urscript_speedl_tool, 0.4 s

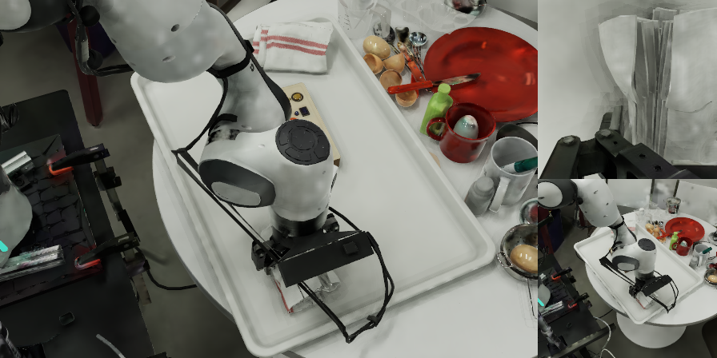R 41 1036 533, 0 100 0, -93 0 -37, 78. Camera 1060, 0 83 56, 100 0 0

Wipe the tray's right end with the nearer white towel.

speedl(in_tool([0.000, 0.000, -0.001, 0.00, 0.00, 0.00]), a=5)
rq_move(21)
